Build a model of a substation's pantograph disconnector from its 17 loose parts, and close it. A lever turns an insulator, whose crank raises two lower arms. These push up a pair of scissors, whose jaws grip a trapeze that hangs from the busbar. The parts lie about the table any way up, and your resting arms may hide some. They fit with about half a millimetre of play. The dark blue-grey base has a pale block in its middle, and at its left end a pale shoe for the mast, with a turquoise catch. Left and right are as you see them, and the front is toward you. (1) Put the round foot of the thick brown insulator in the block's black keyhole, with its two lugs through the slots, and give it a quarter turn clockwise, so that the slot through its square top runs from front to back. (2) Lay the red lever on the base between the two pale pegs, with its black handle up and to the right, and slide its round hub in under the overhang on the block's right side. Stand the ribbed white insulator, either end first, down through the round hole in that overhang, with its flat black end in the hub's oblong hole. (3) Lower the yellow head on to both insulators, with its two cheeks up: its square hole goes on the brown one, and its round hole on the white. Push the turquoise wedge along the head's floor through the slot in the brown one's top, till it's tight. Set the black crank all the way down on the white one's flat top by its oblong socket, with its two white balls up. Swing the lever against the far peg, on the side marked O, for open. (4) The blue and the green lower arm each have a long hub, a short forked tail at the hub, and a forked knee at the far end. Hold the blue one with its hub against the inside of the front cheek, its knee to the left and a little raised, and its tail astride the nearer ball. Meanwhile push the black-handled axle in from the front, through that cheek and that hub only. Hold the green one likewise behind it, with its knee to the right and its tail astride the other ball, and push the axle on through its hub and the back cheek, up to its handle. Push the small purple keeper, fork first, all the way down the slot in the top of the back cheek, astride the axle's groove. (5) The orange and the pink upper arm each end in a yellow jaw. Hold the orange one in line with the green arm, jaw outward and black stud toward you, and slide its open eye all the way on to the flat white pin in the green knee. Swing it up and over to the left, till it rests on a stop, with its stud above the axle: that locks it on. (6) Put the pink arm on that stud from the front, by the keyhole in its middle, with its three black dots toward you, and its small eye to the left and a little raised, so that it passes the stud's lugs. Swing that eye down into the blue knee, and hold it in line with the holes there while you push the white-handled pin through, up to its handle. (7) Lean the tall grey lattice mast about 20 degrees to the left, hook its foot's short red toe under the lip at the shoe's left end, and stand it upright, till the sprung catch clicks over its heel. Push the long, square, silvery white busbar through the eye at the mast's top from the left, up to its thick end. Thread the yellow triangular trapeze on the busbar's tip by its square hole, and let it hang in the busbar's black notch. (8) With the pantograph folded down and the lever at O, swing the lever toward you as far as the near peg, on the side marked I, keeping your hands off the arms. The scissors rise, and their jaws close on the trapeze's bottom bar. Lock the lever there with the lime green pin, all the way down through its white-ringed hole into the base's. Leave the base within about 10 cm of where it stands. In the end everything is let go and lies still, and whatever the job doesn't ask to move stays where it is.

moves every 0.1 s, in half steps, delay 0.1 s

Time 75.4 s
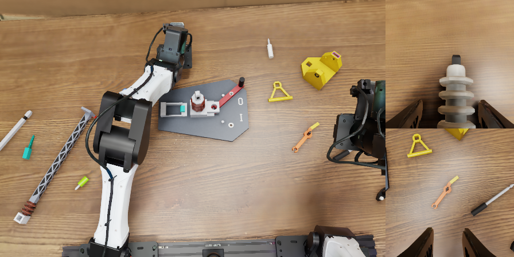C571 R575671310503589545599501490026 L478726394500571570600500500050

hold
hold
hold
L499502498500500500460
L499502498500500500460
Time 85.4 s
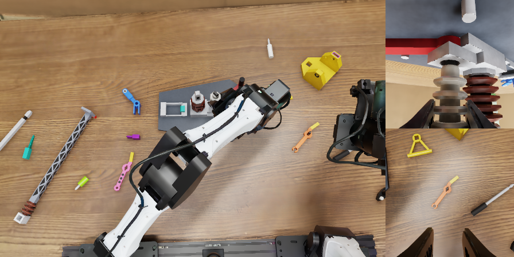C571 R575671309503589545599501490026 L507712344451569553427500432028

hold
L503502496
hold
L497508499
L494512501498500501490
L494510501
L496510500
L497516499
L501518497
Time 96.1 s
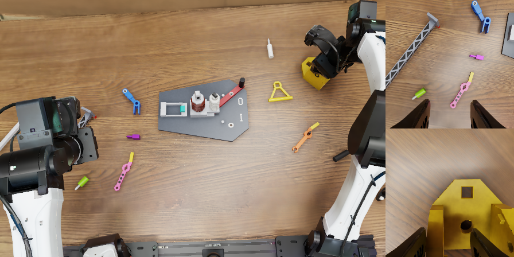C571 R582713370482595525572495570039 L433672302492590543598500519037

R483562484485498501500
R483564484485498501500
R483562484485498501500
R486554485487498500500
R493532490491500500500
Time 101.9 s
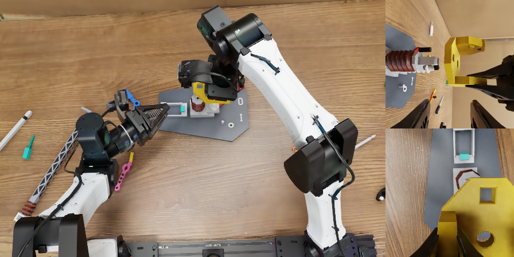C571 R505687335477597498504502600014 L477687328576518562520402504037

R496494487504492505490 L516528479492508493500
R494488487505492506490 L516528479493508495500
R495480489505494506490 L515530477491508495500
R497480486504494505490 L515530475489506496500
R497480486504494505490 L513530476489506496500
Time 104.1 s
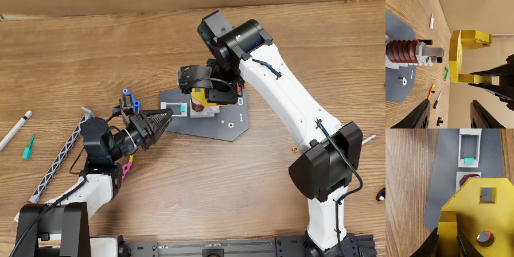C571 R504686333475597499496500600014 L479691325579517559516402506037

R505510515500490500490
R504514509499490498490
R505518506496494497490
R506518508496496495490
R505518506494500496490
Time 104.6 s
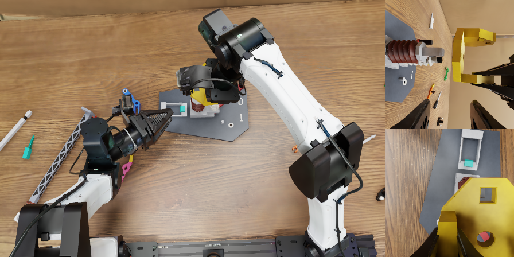C571 R504686334474597499490498599014 L479691325579517559516402506037

R504518509
R503518512
R503518512
R504518509
R505514506
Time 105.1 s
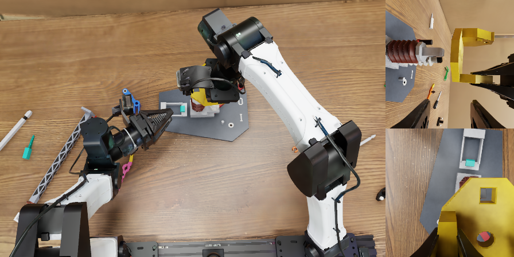C571 R505687334475597497489500599014 L479691325579517559516402506037

R504506505
hold
hold
hold
hold
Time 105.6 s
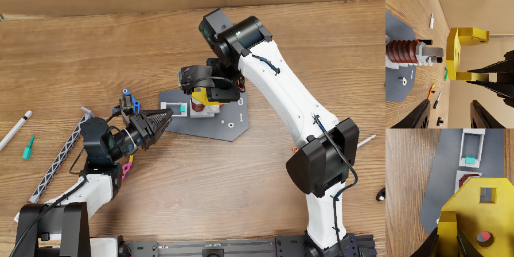C571 R505688335475597497490501599014 L479691325579517559516402506037

hold
R501508493
R501512488
R502514486496500497490
R504506485
R500500491
R500502491
R500502491500500500490
R500504491
R501504488
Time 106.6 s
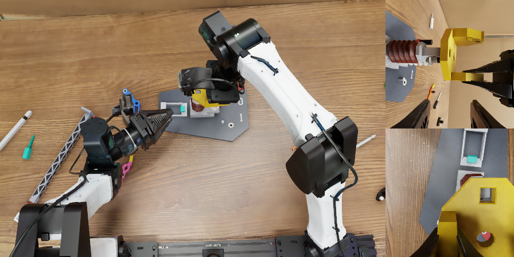C571 R505690334476597496490502599014 L479691325579517559516402506037

R501504488
R501504488
R500504496
R499506498503500501490
R499506498
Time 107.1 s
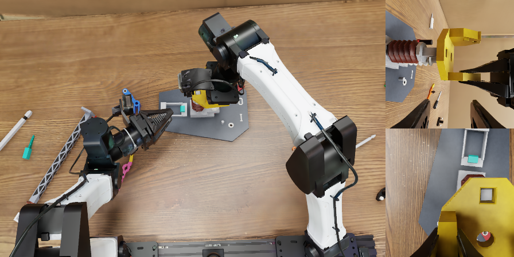C571 R505691335476597496490501599014 L479691325579517559516402506037

R500504496
R502500495
R502498495
R502500495
R502500495
R502496495
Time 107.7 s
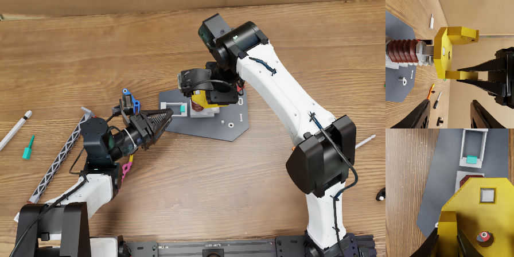C571 R505693335476597496490501599014 L479691325579517559516402506037

R502492495
R502492495
R500492496
R501494497
R499494498
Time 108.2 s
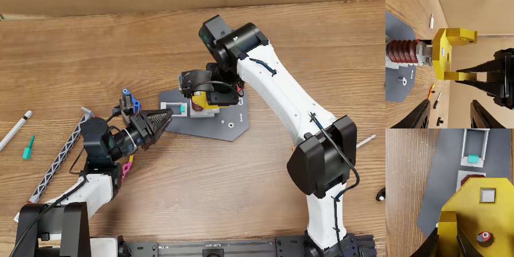C571 R505693334476597496490502599014 L479691325579517559516402506037

R499494498
R500494500
R500494500
R500496500
hold
hold
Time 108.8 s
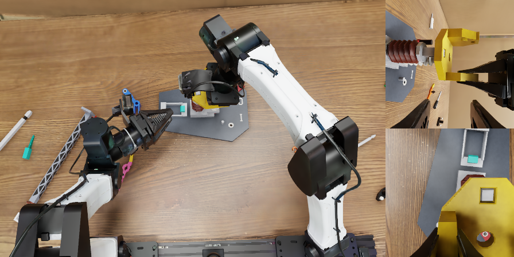C571 R505692334475597497490501599014 L479691325579517559516402506037

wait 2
R499502498499504498490
R497502495499510498490
R497502495499512498490
R496502495499514498490
R496502495499514498490
R496504497499514498490
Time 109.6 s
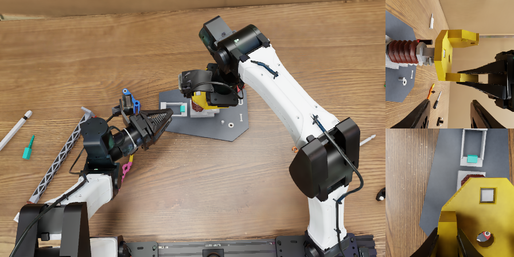C571 R505692334475597498495501600014 L479691325579517559516402506037

R497506495499512498490
R497508495501510497490
R499512498501508497490
R501514502499506498490
R501512502
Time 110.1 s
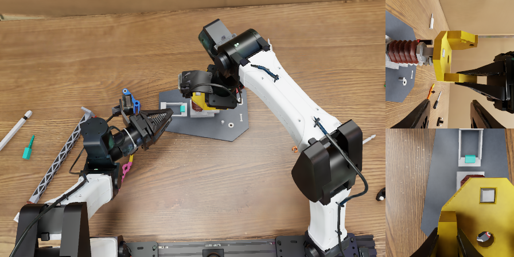C571 R504693334474597500500500600014 L479691325579517559516402506037

R500508500
R500508500
R500506500
R500506500
R500504500
R500504500
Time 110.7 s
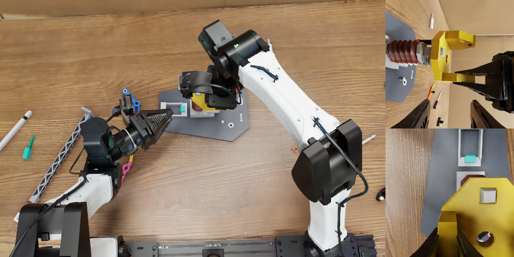C571 R504694334474597500500501600014 L479691325579517559516402506037

R500504500
R501504502
R501504502
R501504502
R501504502
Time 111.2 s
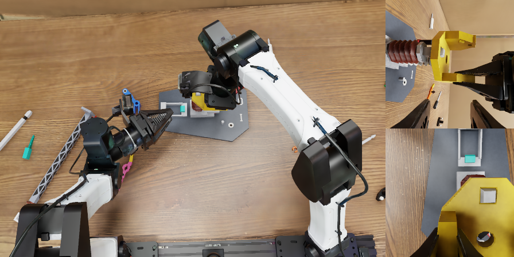C571 R504694333474597500501501600014 L479691325579517559516402506037

R501504502
R502510499
R502514499
R503518496497500499490
R503518496
R504518500498502501490
R507518501
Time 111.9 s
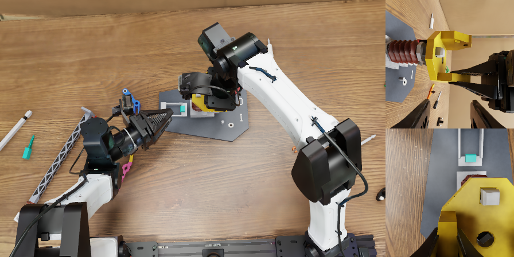C571 R504697334474597499501501600014 L479691325579517559516402506037

R504516500
R500514500500500500490
R500510500
R503508501
R504508500
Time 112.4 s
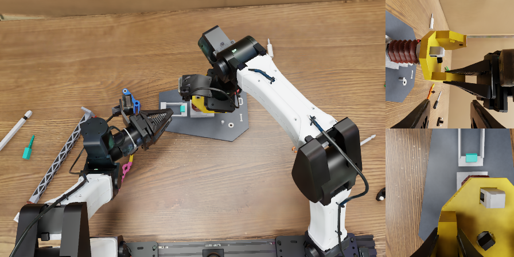C571 R504698334474597500502501600014 L479691325579517559516402506037

R503508501
R504508500
R504508500
R503508501
R502508499
R502508499
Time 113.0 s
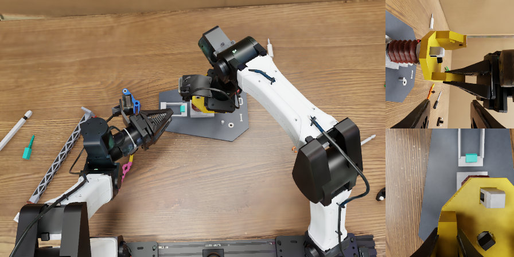C571 R504698334474597500502500600014 L479691325579517559516402506037

R502508499
R502508499
R502508499
R499508498
R499506498
R502506499
R502506499
R500506500
R499506498
R500504500500500500514 L485488496505504511500
R500502500500498500512 L470474493511508522500
R502478508504498503509 L443452497520512532500
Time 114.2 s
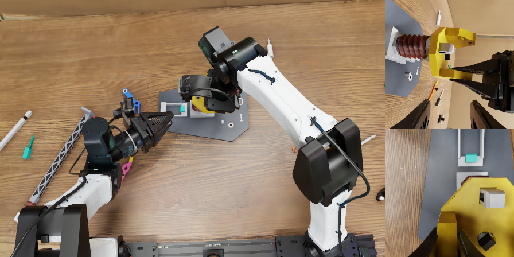C571 R504699334474597500502500600021 L478694323579523557518403514037

R501448515507498505500 L426436503531518540500
R499440516508498507500 L439444503535518534500
R502424523510504511500 L439452503537522535500
R510416520509508509500 L430466499526522534500
R511412519510510511500 L425470501524520535500
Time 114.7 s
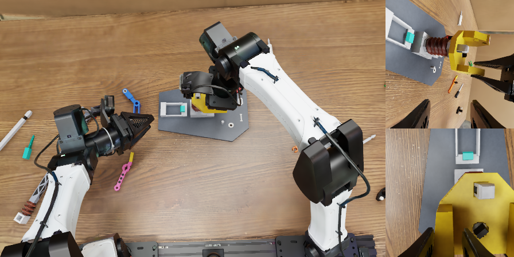C571 R506693334475597500503500600026 L464691320575543550538410521037

R521422506507518510500 L421476507527522536500
R535434490504526507500 L417484503520524537500
R544434481503530505500 L411492506518522538500
R551432477505534506500 L407496506518522540500
R550438480506534508500 L405500502513522540500
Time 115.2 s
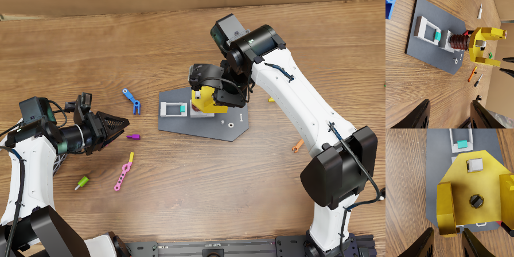C571 R512687332476597503517501599026 L448689317572557540554418518037

R549444482507534510500 L406502499510520538500
R548446485509534509500 L403506498507520537500
R548448485509536509500 L403508497504520536500
R547450486512534510500 L404508496502518535500
R549454487512536510500 L402510495502518535500
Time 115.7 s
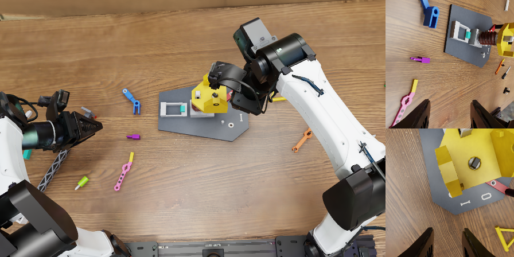C571 R521683329476597509536501593026 L432690315564570532569429515037

R552456483511536508500 L401510493499518534500
R550458484511534508500 L404510491496518533500
R550458484511534508500 L403512489496518533500
R552460483511534508500 L401512488494516534500
R548462485511532508500 L405512489493514532500
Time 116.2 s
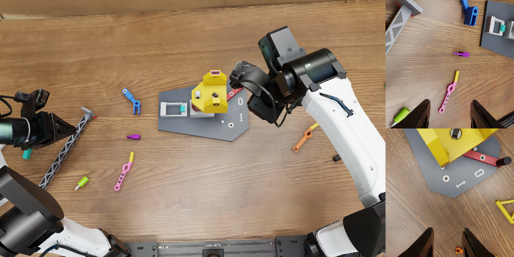C571 R532680325478596517557499582026 L413691313550584523584447510037

R551464486513534509500 L405514489493516530500
R553464485513534509500 L403514488491516531500
R550466484511532508500 L407516488492514529500
R550466484511534508500 L406518486491514531500
R554468483512534507500 L404518485491516531500
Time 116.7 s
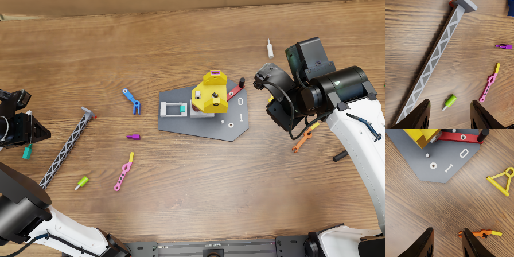C571 R543679322480595525573498568026 L396694312534593514593465505037

R549470482512532505500 L413516487492514529500
R551468482512534505500 L409520487491514531500
R556470482512538507500 L405524489488516535500
R548472485512532505500 L418522491491512531500
R552472483512534505500 L428532489489514532500
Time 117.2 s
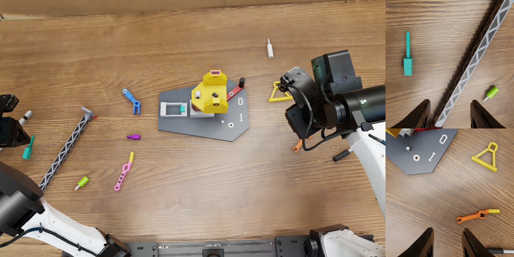C571 R552678318484594531585497552026 L382697310519598506598481498037

R557474481512538505500 L433540491488516535500
R567474474512546507500 L452558488488514526500
R567472474512548507500 L475574481486508513500
R545474482510534506500 L491558482488504503500
R539476483509532505500 L496536487491502500500
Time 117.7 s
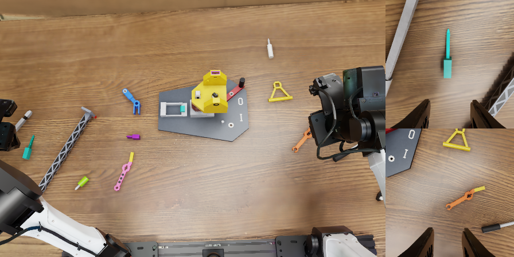C571 R564676314491592538596498527026 L372705310500600502600500491037

R536480482507530505500 L496522493
R539478479509532505500 L496518495
R525478483508522503500 L498518496
R522480485506520504500 L498518496
R522480487505520502500 L500514496
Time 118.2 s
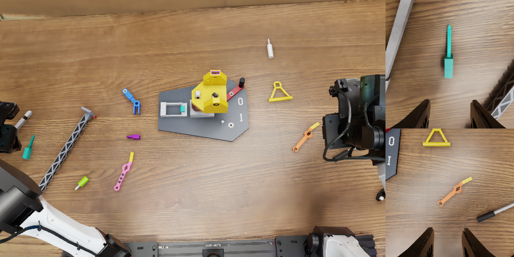C571 R571676311497592540600500509026 L372708309500600500600500491037

R522478487507522501500 L501510497
R521478488508522503500 L499504498
R522478487508522503500
R516480488507516501500
R509476491507514501500
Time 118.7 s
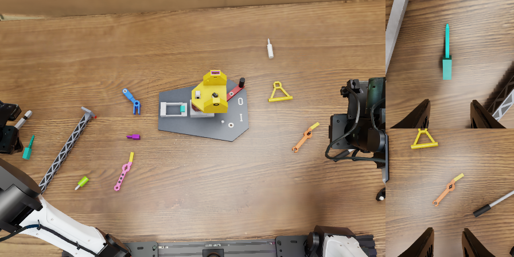C571 R574675310501591541600500498026 L372709308501600499600499490037

R505472493510514502500
R504472494510510502500
R502472495510506502500
R500474496509504500500
R500474496507502501500
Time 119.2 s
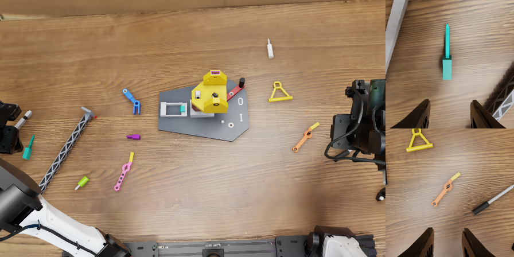C571 R575675310503591541600501492026 L372709308501600499600499490037

R500474496509502500500
R501474497509500500500
R500476500509500500500
R501480502
R501486502
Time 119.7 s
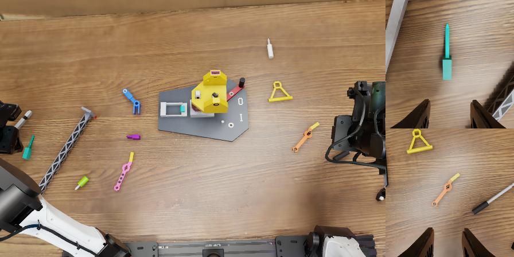C571 R575673309503590543600501491026 L372709308501600499600499490037

R501490502
R500496500
hold
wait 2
L497522495
L497544488501498497500
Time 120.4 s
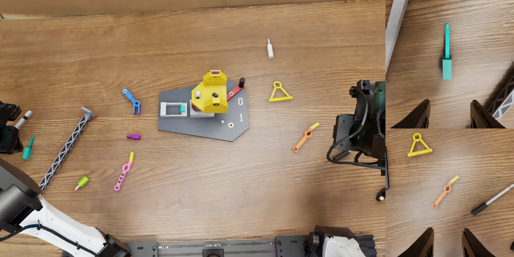C571 R575672309503589545600501490026 L372710309500600500600500490037

L498558487
L496556491
L496546495
L498526496502500499500
L499520498
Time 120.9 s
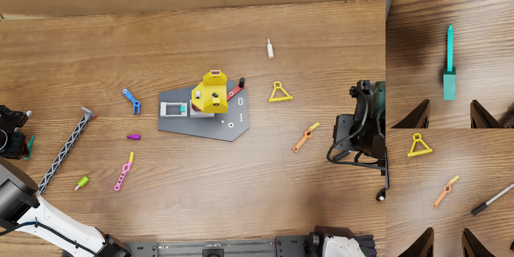C571 R575672309503589545600501490026 L371721308501600499600499491037

L497518499
L497518499
L499516498
L499514498
L499514503
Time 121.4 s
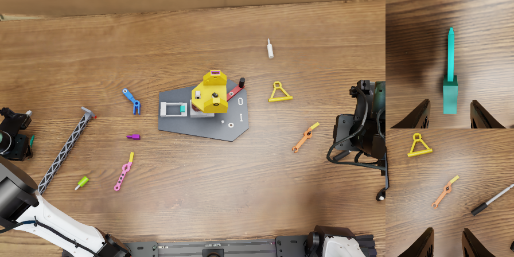C571 R575672309503589545600501490026 L371724308501600499600499491037

L500516504503500501500
L502516504
L503510501
L503504501
hold
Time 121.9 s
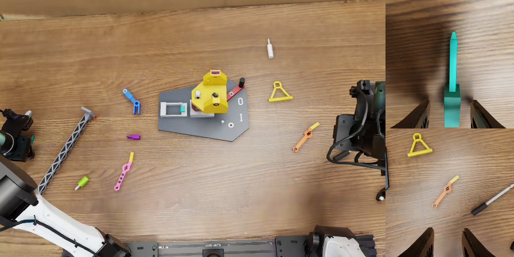C571 R575672309503589545600501490026 L371727308500600500600500491037

hold
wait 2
L501498502500500500464
L501498502500502500464
L499498503500500500488
L498498501500500500489
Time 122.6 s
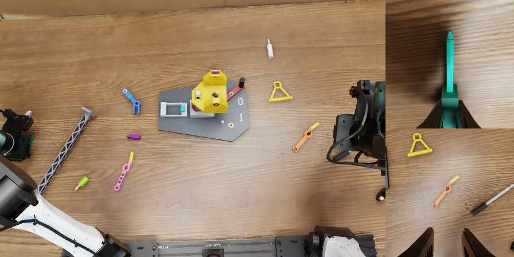C571 R575672309503589545600501490026 L371727308500600500600500491012

L498498501500500500489
L498498501500500500489
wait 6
L497498504
L497498504
hold
hold
hold
L493470508504500505490
L485442514508498507490
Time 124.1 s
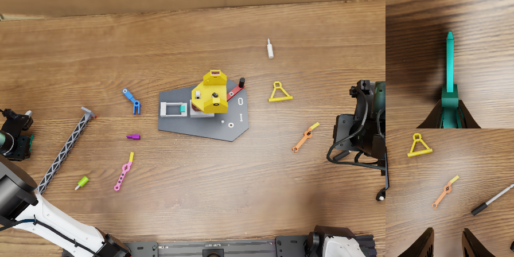C571 R575672309503589545600501490026 L370727308500600500600500491012

L480426519510496511490
R500502500 L505416515509494509490
L535410507507494505490
L538416506507494505490
L554432505505494506490
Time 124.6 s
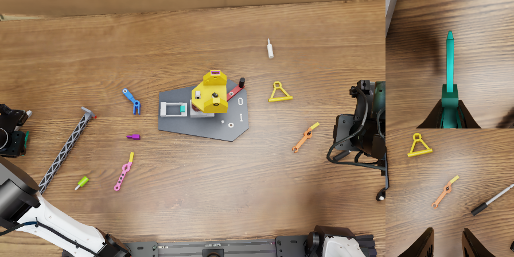C571 R575672309503589545600501490026 L372716310499600501600501492012

R500502500 L572450496503494501490
R500504500 L590462485498494496490
L574470484498494496490
L573470486500492500490
R498504501500498500500 L582470486501492502490
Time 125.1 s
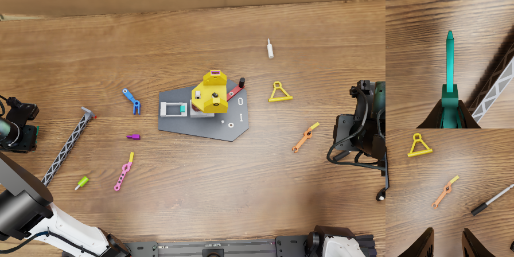C571 R575672309503589545600501490026 L384711309500600500600500493012

R498504501 L594466487501492502490
R496504495501494497500 L595466489503492501490
R494502492505490496500 L592470488503490501490
R492498488506488495500 L593476486500490500490
R483500488509484491500 L595478485500490500490
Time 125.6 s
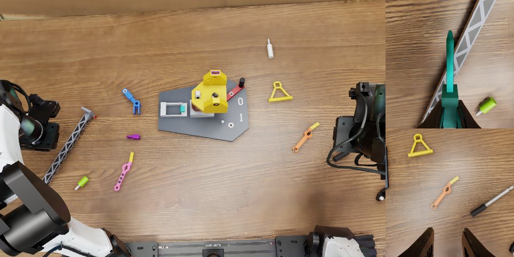C571 R575672309503588547600500493026 L401706309500600500600500493012

R474506488511482490500 L593480486503490501490
R468510489512482488500 L590480485503488501490
R466512490514482487500 L592482484503488501490
R466516494515482486500 L592484484500488500490
R466518494516484488500 L591486482500488500490
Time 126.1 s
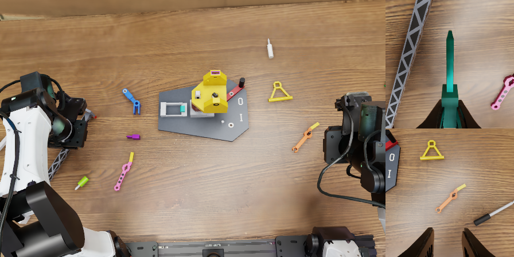C571 R568672307501581558600494507026 L422702310500600501600501494012

R465522497515484486500 L588486484500488500490
R463524498515484486500 L587488482500488500490
R464526500515486486500 L587488482500488500490
R464526500516486488500 L586486485502488499490
R462528501516486488500 L584482490504488500490
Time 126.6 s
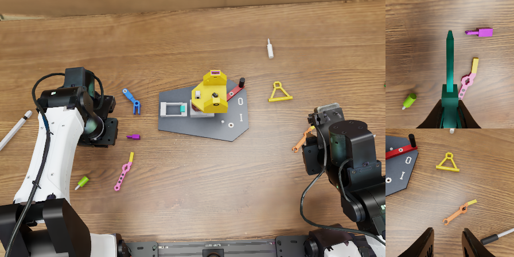C571 R560676307496574568597485521026 L439700310500600500600500494012

R462528501516486488500 L582480495506488499490
R478522500511492490500 L556480497506488499490
R476522501511492490500 L557480499506490499490
R466524503515488490500 L568480502504492500490
R454530502516482488500 L584482503504494500490
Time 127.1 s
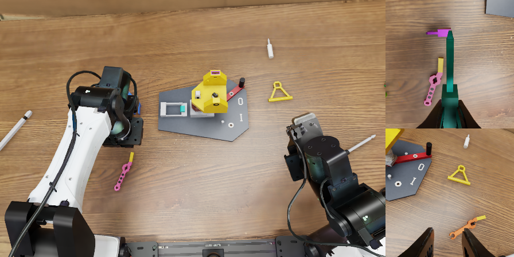C571 R551681307491565575592477531026 L454699310500600500600500495012

R473524500510490488500 L557488503502492499490
R474526502512488488500 L554492500500492500490
R464528504516486488500 L563490502502494499490
R454538502516480483500 L582490504
R473530500508488485500 L556492501502494499490
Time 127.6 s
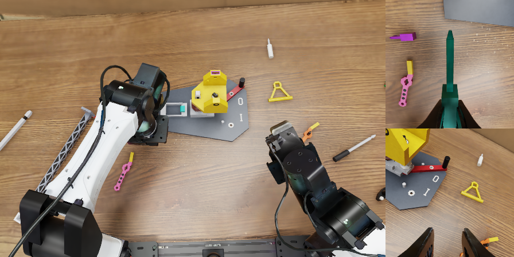C571 R542685308483556581587471539026 L469698311501600501600500494012

R474530502510488484500 L555492502500492500490
R464530504514486487500 L564490504500494500490
R452542501514480484500 L584490508
R452546501516480483500 L586494511
R452546501518478482500 L582496518502494499490
